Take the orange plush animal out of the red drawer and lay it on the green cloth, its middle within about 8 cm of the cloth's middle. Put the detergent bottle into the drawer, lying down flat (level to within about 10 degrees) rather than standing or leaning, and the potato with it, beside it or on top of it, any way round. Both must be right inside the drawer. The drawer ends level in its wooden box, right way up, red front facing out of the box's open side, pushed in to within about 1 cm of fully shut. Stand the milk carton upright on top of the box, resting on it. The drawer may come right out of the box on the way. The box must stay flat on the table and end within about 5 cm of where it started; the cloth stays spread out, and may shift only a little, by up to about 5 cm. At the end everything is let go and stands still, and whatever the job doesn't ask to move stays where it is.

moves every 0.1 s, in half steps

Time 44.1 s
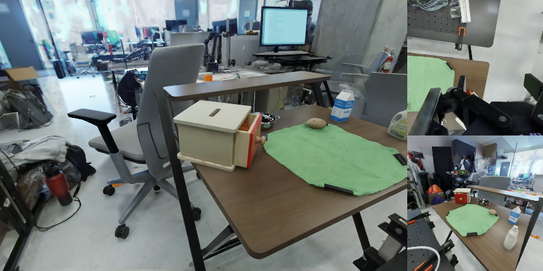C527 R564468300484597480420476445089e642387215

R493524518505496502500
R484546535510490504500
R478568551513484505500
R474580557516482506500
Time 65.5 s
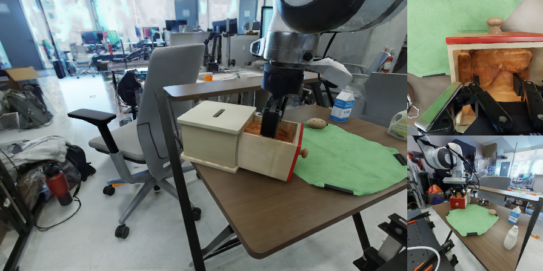C527 R536557351494600503456500410052e592414279

R502500499500500500460
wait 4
R504486498
R504472498
R505454496
R507436495
R511418491
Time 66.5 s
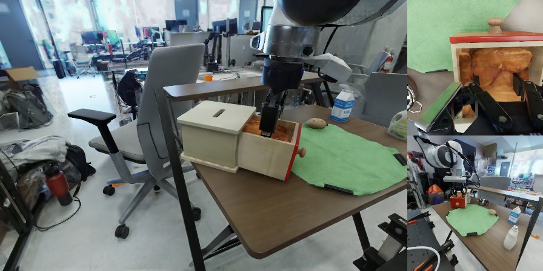C527 R536553352493600504456500410052e593412278

R516406487
R521394482
R524388479
R532364484
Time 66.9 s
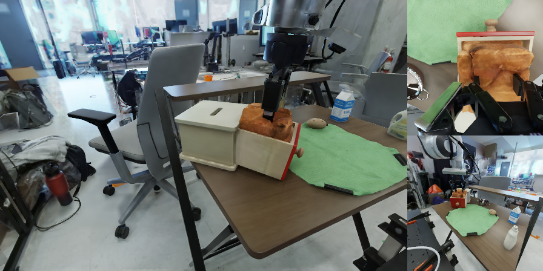C527 R536542352492600503456499410052e597407274

R543342488498502496490
R578348499498508494490
R609366512497514493490
R626414516496518491490
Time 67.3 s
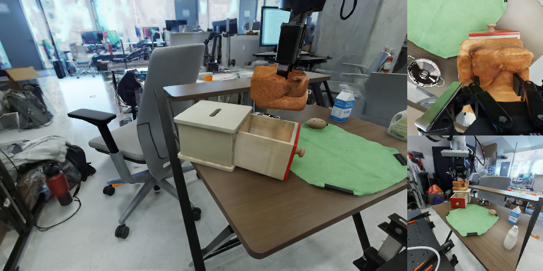C527 R543521355492600503452499412052e605399267

R627456518495520489490
R619484514495518489490
R587498504496512491490
R580508505496512491490
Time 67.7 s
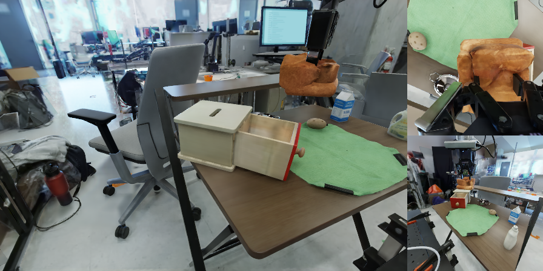C527 R558519360494600502444499417052e610396266

R581514507496512491490
R591520514496514491490
R576516511497512493490
R566536511497510493490
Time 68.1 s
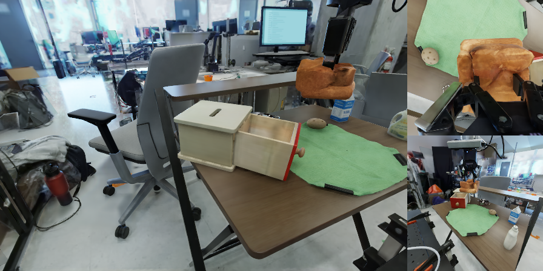C527 R569521363496600501439498421052e612397268

R553556508499508494490
R548576510499508494490
R538566508500506496490
R529572507
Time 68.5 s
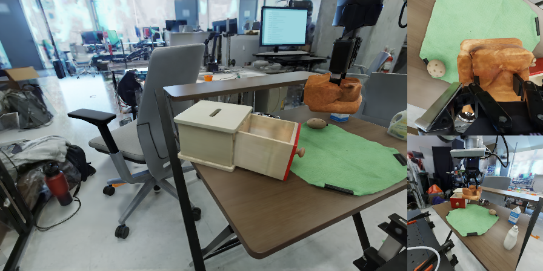C527 R576531364499600500436499423052e610400272

R522576506
R519584505499504498490
R516570502
R512568503
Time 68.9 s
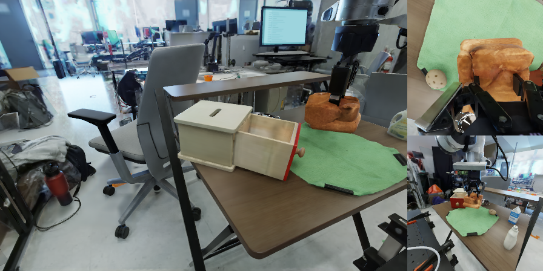C527 R579542365500600499435499424052e608404277

R509560505
R505554507
R503546507
R501538508
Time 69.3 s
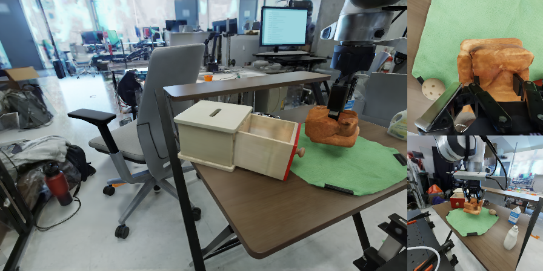C527 R581551365500600499435499424052e606408281

R498524510
R495518509
R493516509
R495516509
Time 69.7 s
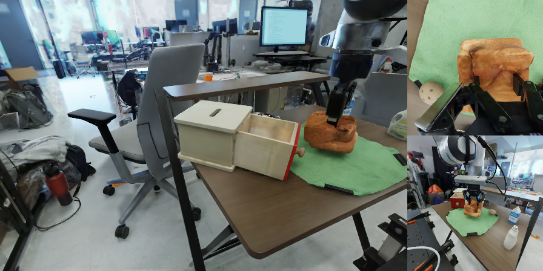C527 R581554365500600499435499424052e606410283

R495518509
R497518508
R497518508
R497512508
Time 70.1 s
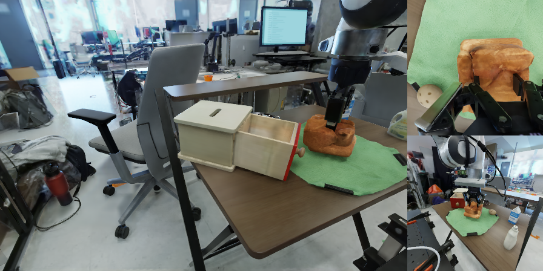C527 R581557365500600499435499424052e605411284

R495508509
R494502507
R494500507
R494498507
R496498506
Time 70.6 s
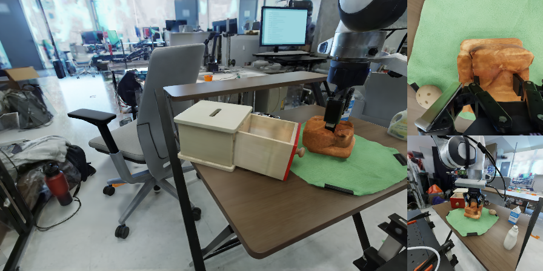C527 R581558365500600499435500424052e605412285

R496500506
R497500503
hold
hold
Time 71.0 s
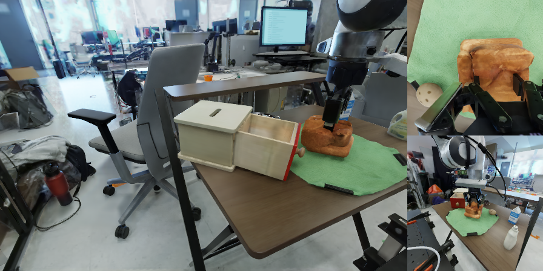C527 R580558366500600500435500424052e605412285

hold
hold
R502500499500502500523
R502500499500502500523
R502500499500502500523
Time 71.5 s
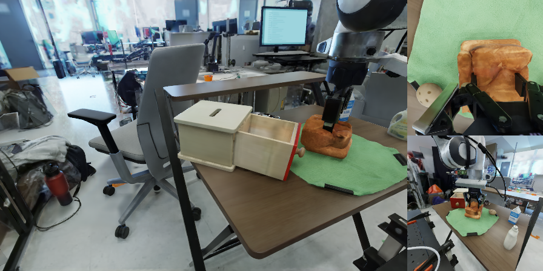C527 R580558366500600500435499424063e605412285

R500500500500502500516
R499500498500502500507
hold
hold
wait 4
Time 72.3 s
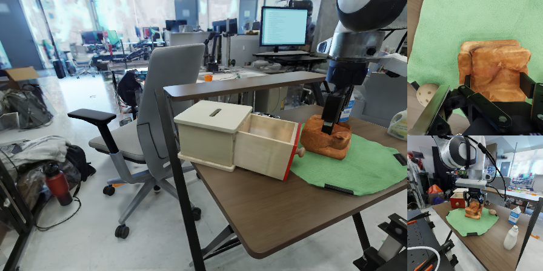C527 R580558366499600500434499425075e605412285

hold
R502472499
R502446499
R516424502498492490506
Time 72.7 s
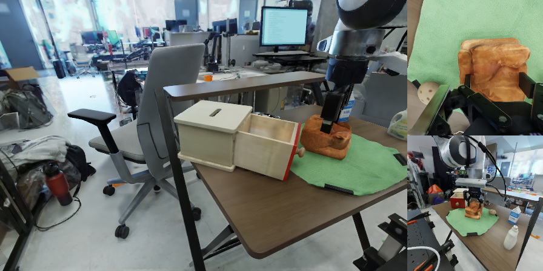C527 R580556367499600500434500425075e605411284

R533406501493486479506
R554422503490478467510
R564446507488474462500
R569470510486472458505
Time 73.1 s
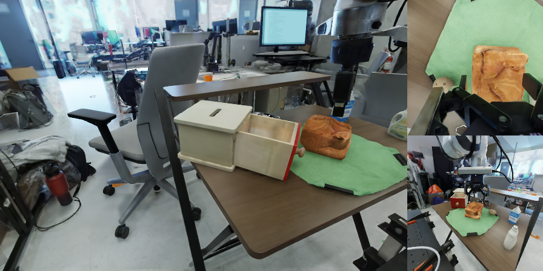C527 R586546368512599497442504418086e605408281

R573488512487472453500
R575494518487470453500
R573498523486470452500
R574498525486468452500
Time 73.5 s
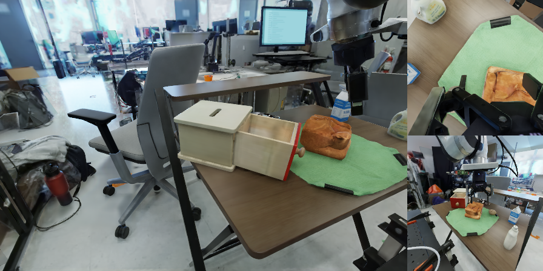C527 R596545369533594493456509411086e602411282

R573496528486468452500
R573494530486466452500
R575492529486466452500
R576490531486466452500
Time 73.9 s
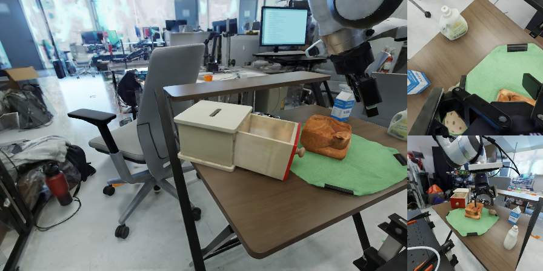C527 R606546371553585494471512405086e598416284

R576488531486466452500
R574486531484466452500
R573486530483466451500
R572488530484466452500
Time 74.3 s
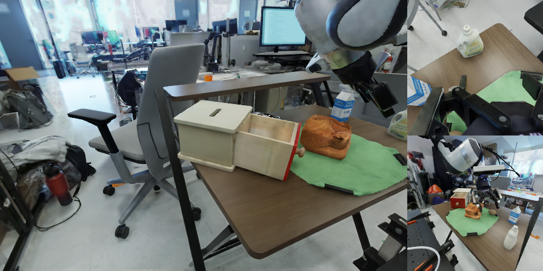C527 R616546374570572499488510401086e593421286

R565490529486468456500
R552488526488474462500
R545488524490478467500
R538486523492482471500
